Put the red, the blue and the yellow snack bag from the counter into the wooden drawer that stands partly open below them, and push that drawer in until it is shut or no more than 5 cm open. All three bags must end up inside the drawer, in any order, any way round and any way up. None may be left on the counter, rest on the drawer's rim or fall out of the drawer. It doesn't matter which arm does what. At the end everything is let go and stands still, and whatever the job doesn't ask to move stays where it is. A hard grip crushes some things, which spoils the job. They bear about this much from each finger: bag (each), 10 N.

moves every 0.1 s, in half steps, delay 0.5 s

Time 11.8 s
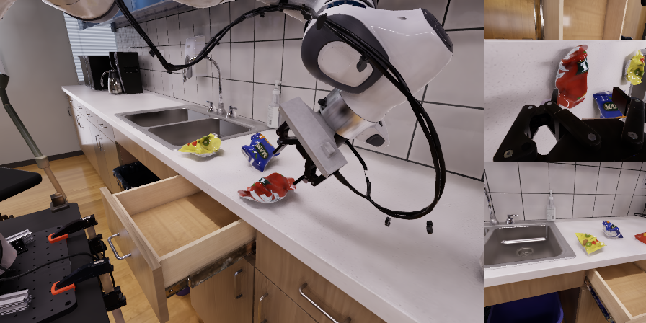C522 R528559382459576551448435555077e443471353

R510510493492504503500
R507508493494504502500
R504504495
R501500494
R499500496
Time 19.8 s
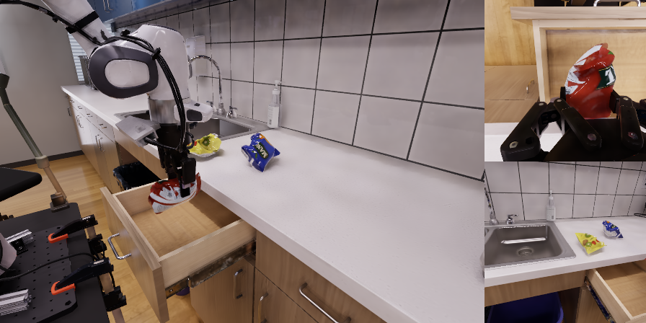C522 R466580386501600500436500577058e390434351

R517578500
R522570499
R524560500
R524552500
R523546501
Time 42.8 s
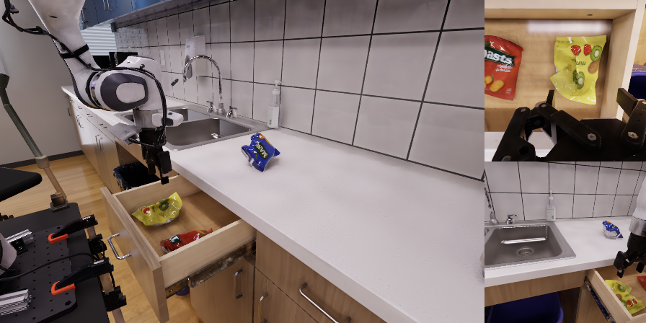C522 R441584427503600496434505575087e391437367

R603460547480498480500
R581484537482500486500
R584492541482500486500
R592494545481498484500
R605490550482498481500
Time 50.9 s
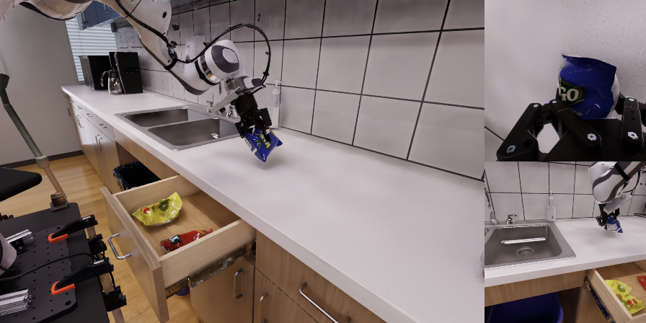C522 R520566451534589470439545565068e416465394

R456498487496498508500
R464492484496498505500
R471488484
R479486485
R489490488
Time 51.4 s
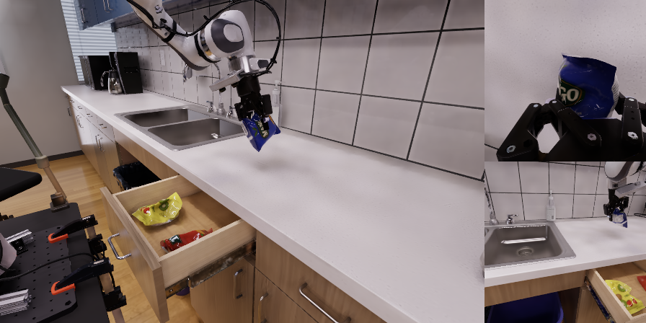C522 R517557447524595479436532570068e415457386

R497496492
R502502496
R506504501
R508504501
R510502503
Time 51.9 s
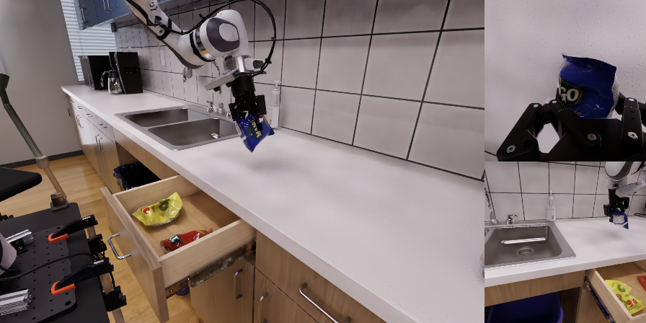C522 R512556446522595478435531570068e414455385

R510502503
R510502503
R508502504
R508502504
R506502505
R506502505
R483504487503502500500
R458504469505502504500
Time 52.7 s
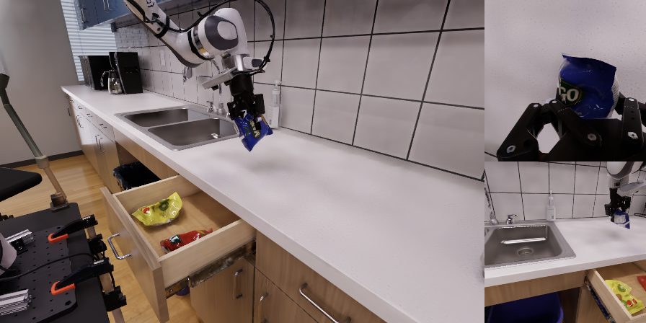C522 R511556445522595478435531570068e413453384

R451504464506502505500
R432500450509504506500
R416496442512504506500
R402494435513504508500
R413494447512504506500
R409494445513506508500
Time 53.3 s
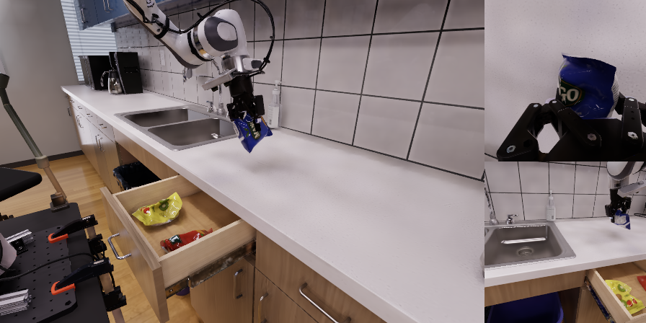C522 R510558443521595477435531569068e412452382

R405496443516506508500
R397498436517508510500
R411498446516506508500
R407496444516506508500
R403498441516506508500
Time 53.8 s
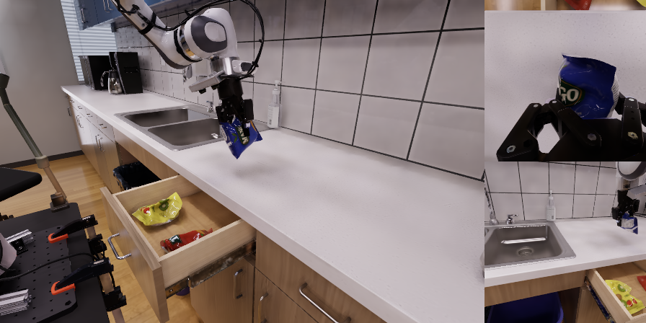C522 R500558434518596479434527570068e406445375

R397498436514504509500
R413498447513504508500
R411496446516504508500
R407498444516504508500
R400500437517504510500
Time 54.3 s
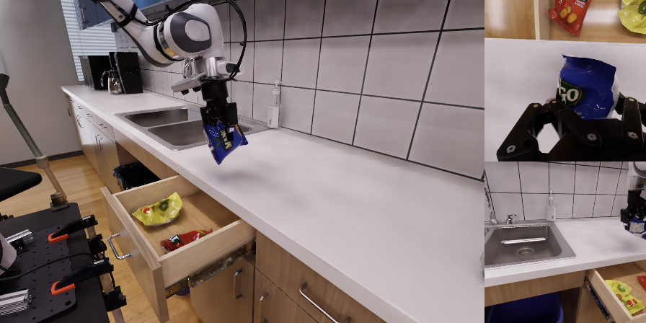C522 R488559425514598484435521573068e399439367

R414498446515504507500
R414506446516504508500
R411514446516504508500
R405522440517506510500
R422518450515506507500
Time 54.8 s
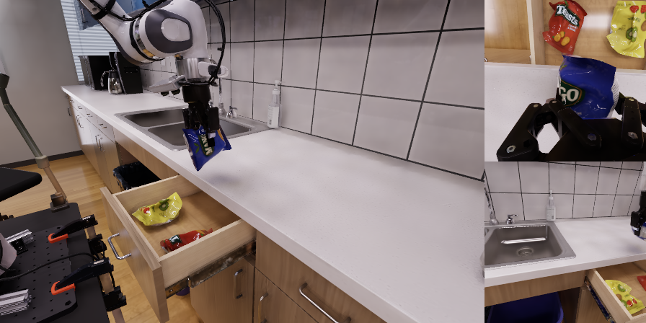C522 R475559416509599487435516574068e391435359

R434536456516506505500
R441554463517506507500
R443576465516506508500
R455562471513506508500
R469572481511504505500
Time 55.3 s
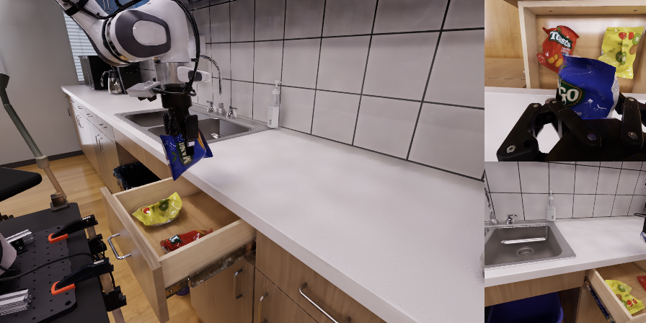C522 R463562407505599491435510575068e384432351

R481580491511504505500
R486596495508504504500
R490584493506506505500
R493588493505506504500
R494592495504506502500
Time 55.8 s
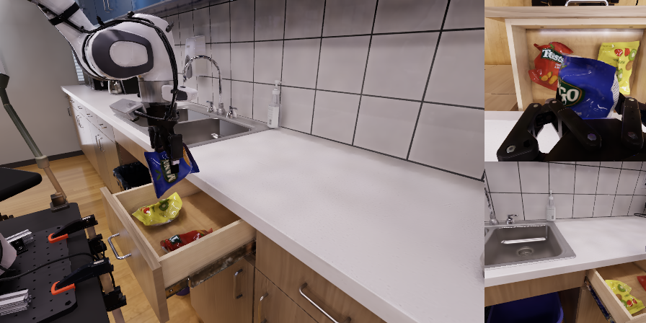C522 R455572402502600496435504576068e384432350

R494590495
R494594495
R493588497
R496576498
R500566497
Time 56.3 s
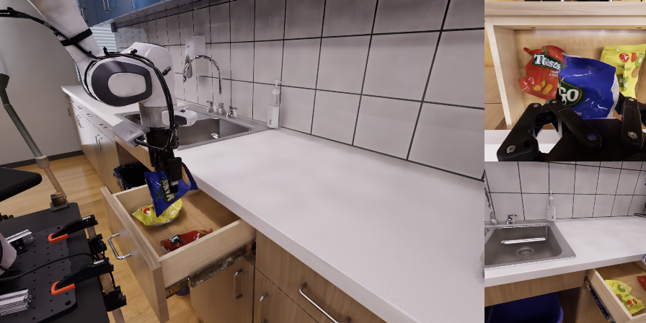C522 R455586402500600499435501576068e392435358

R505554496
R507546493
R507538493
R507526493
R504520492
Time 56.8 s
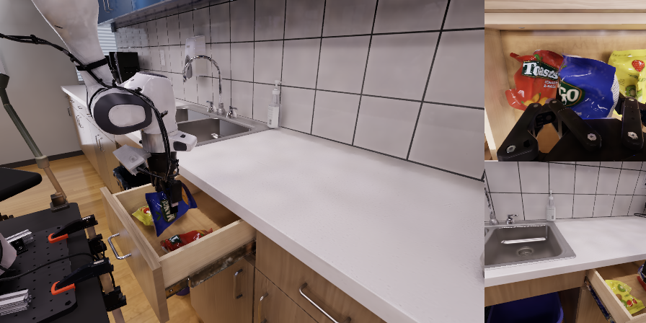C522 R453601402500600499435500576068e402441368

R504518492
R504520492
R503520490
R505516489
R505512489
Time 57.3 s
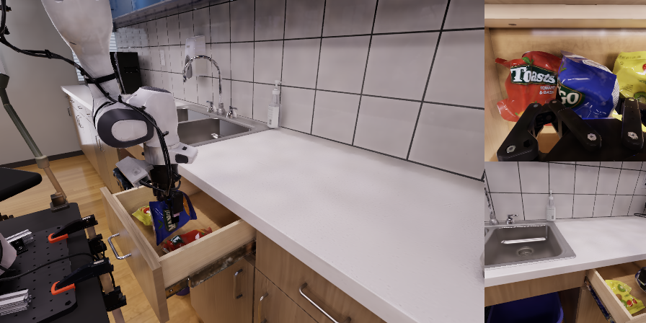C522 R453607402499600499435500576068e408445373

R505508489
R505504489
R505502489502504499520
R503500490502504499520
R503498490502504499517
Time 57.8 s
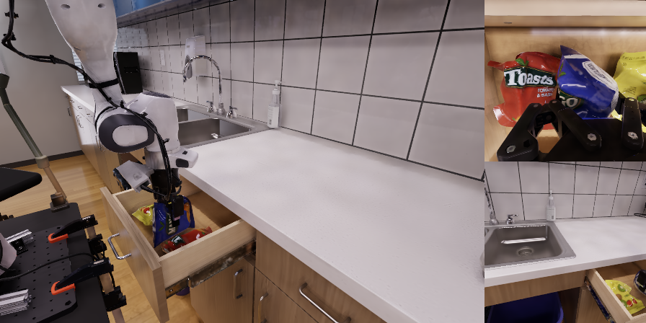C522 R453610403499600499435500576068e410446374

R500498493502504499508
R496498495
R494498495
R494498495
R494498495
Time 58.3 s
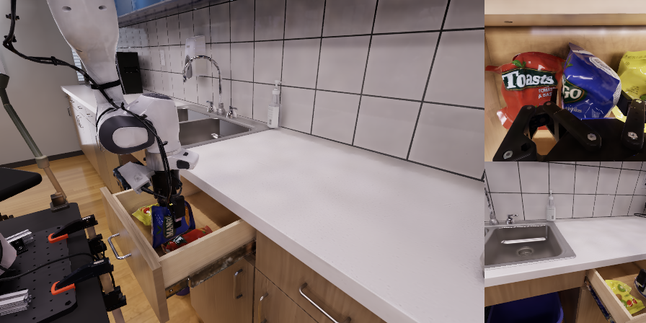C522 R454610402499600500436500577087e410447374

R494498495
R495498496
R496498498
hold
hold
hold
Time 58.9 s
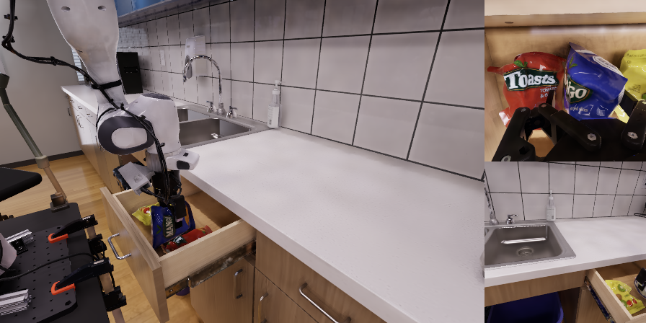C522 R454610402500600500437500578087e410447374

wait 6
R499478498
R499462498
R496432498
R494410495
R478388486495498504500
R462376481494498505500
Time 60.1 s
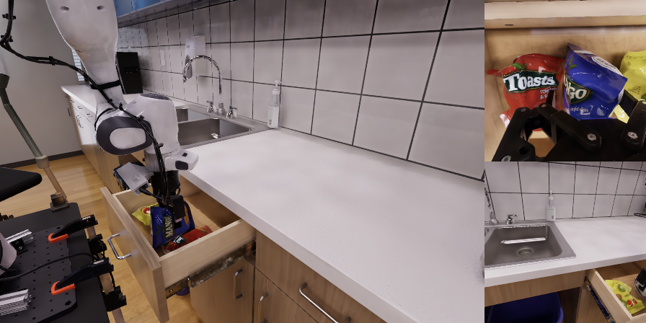C522 R454610402500600501437500578087e409446373

R437382467492500506500
R418394458491502509500
R422426457490502507500
R437452464492502506500
R455474471492502503500
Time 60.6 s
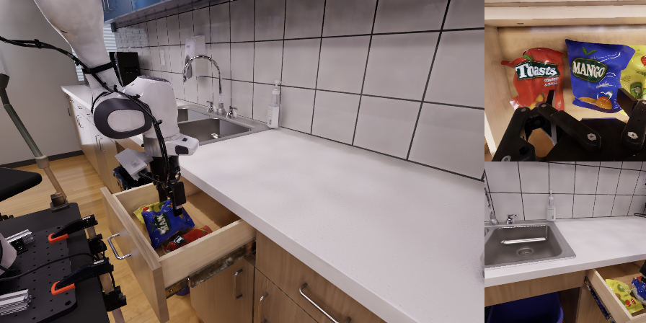C522 R454596402500600501436499577087e399439365

R466486477494502502500
R474492482494504502500
R478492484492504503500
R479492485492502503500
R482490486492502503500
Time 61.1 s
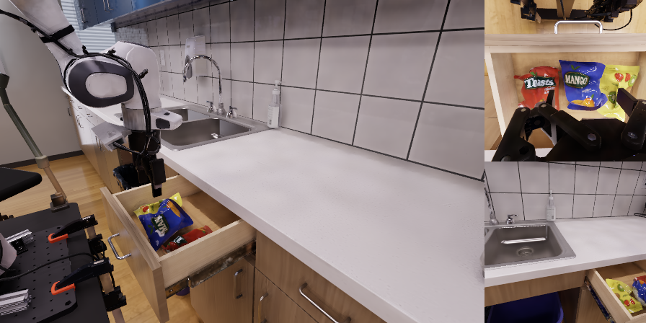C522 R443583396496600499436498577087e384432350

R487492489493502500500
R491494491493502500500
R495494494493502500500
R496496495493502500500
R496496495493502500500
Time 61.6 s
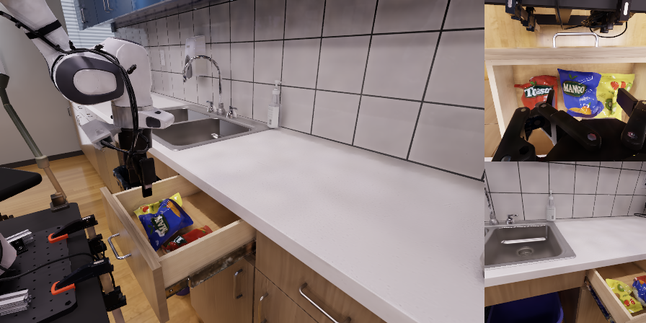C522 R439582394495600498436498577087e380432347

R496498495493502500500
R499496498
hold
R504498499
R506498501
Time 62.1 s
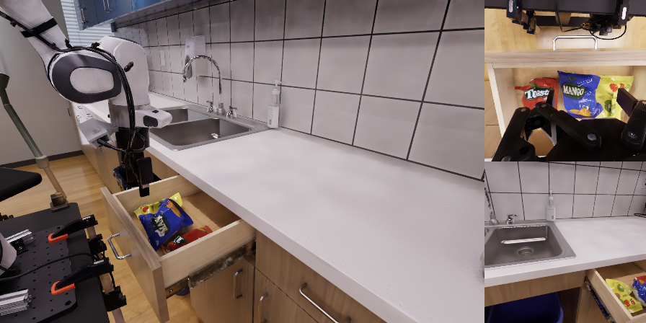C522 R438581394495600498436499577087e378432345

R506500501
R504500502
hold
hold
hold
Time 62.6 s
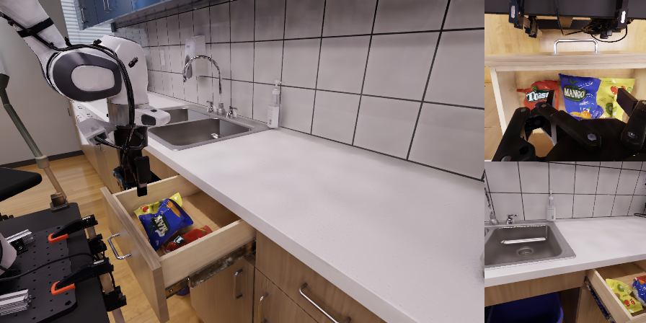C522 R437581393495600495437500578087e378432345

hold
R481514484500500503460
R462524468496500505460
R443536452494500509460
R431544442494500509460
R437540447495500506460
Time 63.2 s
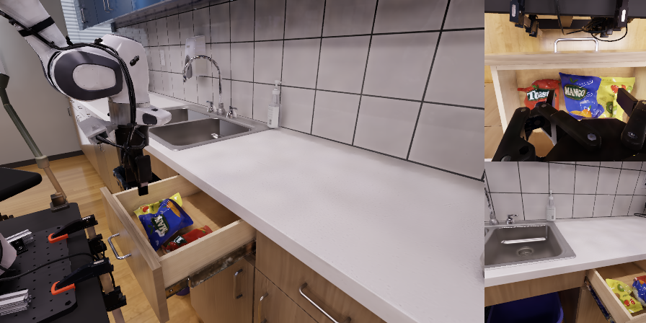C522 R438580393495600495437500578087e378432345

R447554454496500505460
R459568463496500505460
R473560473500500503462
R484570482498500504471
R493576490498500504480
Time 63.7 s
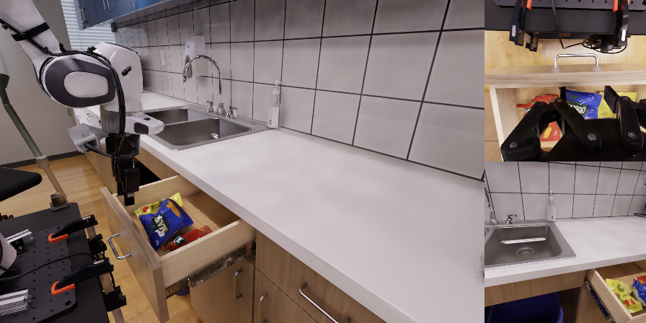C522 R429586386489599491437500577048e379432345

R498576497498500504489
R503574500498500504500
R519558513
R533542525
R553530546504498499500
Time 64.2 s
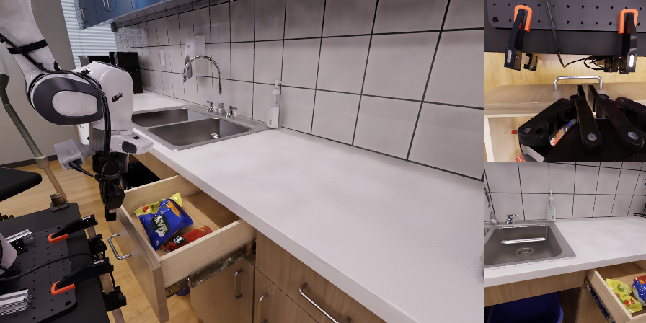C522 R423595381486598488437501578002e385433351

R568524560506498495500
R561518554508498494500
R573518563515500487500
R578520567520500480500
R572520562520500480500
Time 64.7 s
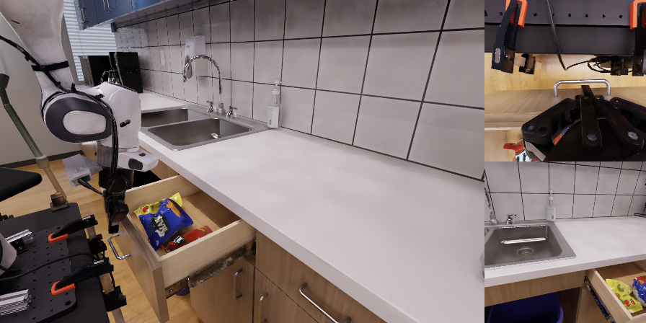C522 R425603382483597485437501578000e395436362

R578520564522500476500
R584520565523500474500
R577518558521498475500
R581520560521498475500
R583522563523500474500
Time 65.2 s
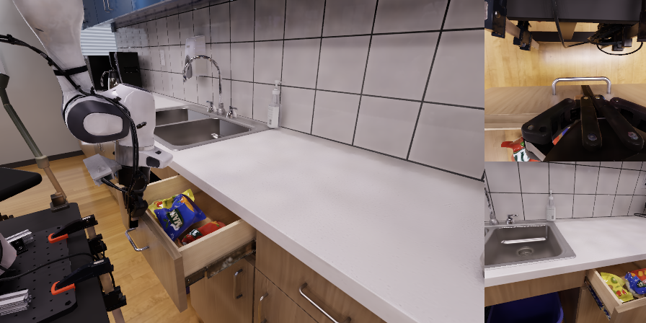C522 R435605392490599491437501578000e399439367

R575522557521500478500
R581524560521500475500
R586522564523500474500
R580518556521500475500
R585516560523500474500
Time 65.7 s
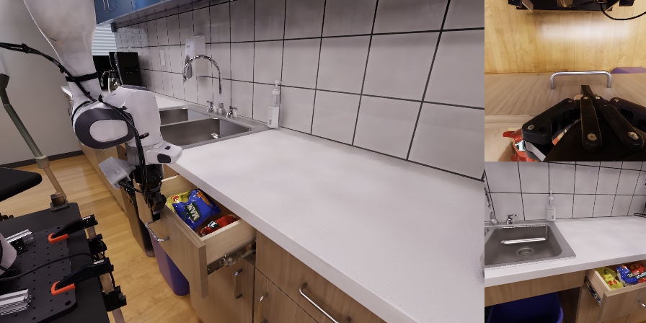C522 R447606402504600503437500578000e405443371

R590514563523500471500
R590512563523498471500
R587512563522498472500
R577512553520498476500
R568510547518498477500
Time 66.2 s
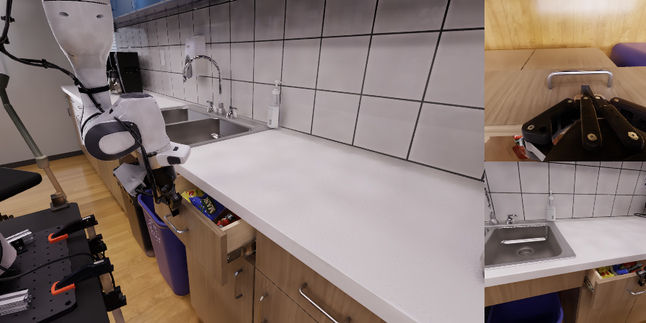C522 R458608411516598514437500578000e413449375

R552508531513498483500
R537504520511498487500
R513492501505498494500
R495482486
R472462468499498498500
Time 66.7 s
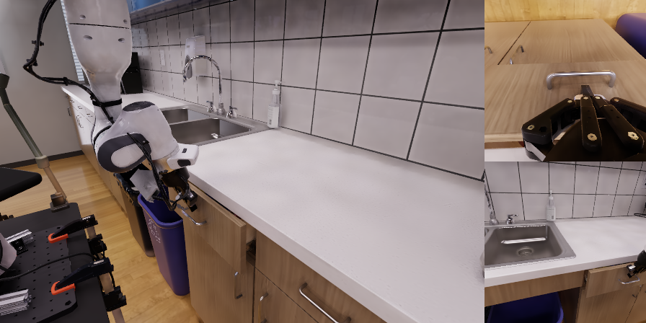C522 R469610420529593524437500578000e421456378

R452444454497498502500
R437420440493498507540
R425400431491498509540
R429390433490500510540
R433388435491500509540
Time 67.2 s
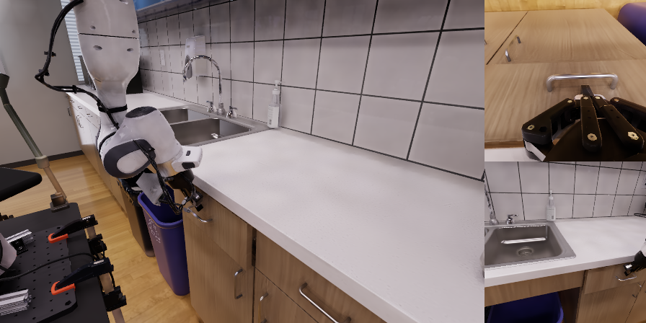C522 R471611422531592525437499578000e422457378

R450414447495502506540
R464442460497502502540
R478468469498502501540
R484486477500502500540
R489492481500502500533
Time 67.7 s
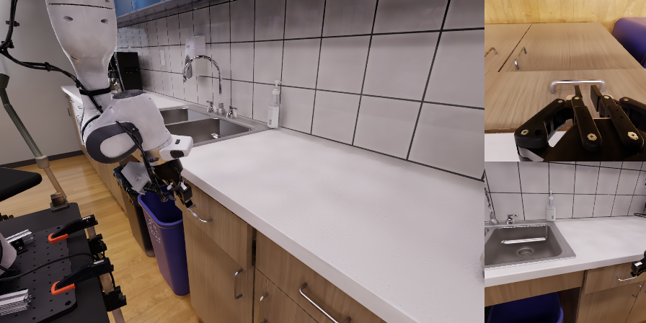C522 R462599414525595521436500577028e412447371

R491494484500502500524
R493492487500500497516
R497490492500500497507
R500492497
R502494499
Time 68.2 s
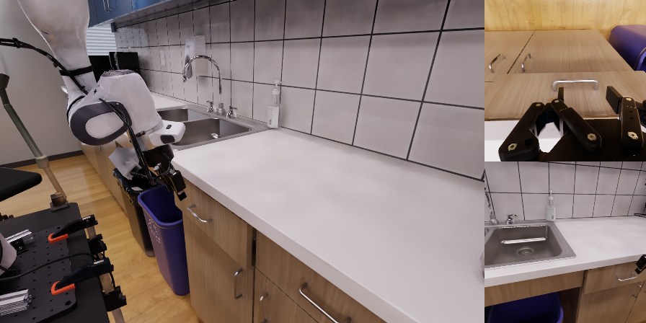C522 R458593411523595520436500577071e402439365

hold
hold
R503502500
R503502500
R503502500
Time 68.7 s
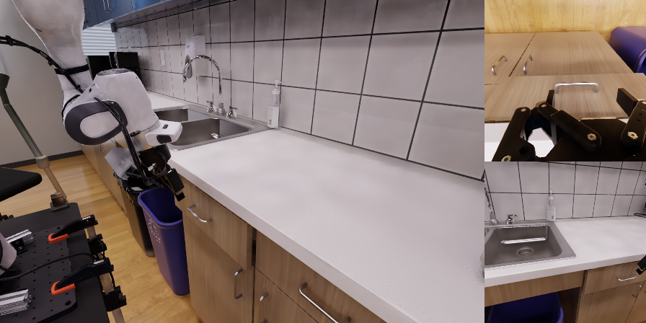C522 R457592409524595519437500577087e401439364

R501504502
R501504502
R501504502
R500504503
R500504503
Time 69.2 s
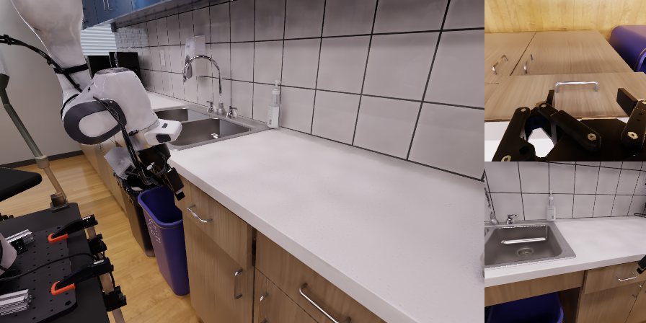C522 R457592409524595520437500578087e401439363

R500504503
R500504503
R500504503
R500504503
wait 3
R504498502
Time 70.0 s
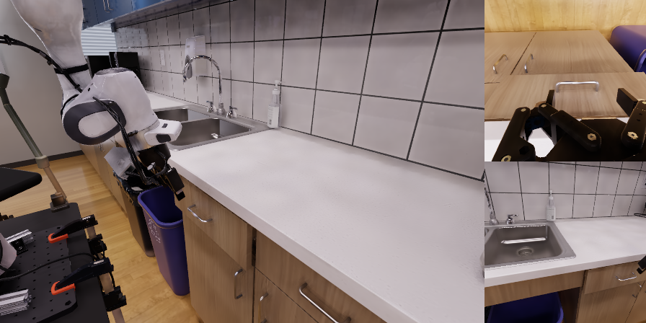C522 R457592409524595520437500577087e401439364

R504498502
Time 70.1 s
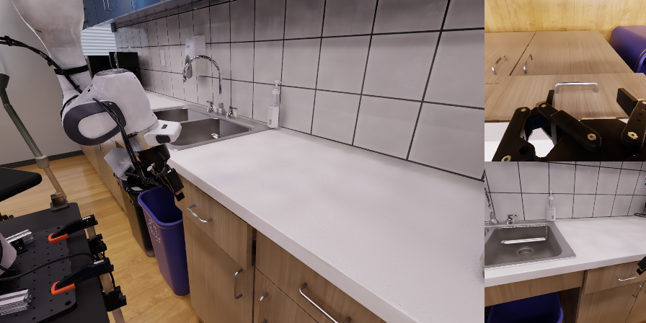C522 R457592409524595520437500577087e401439364

done
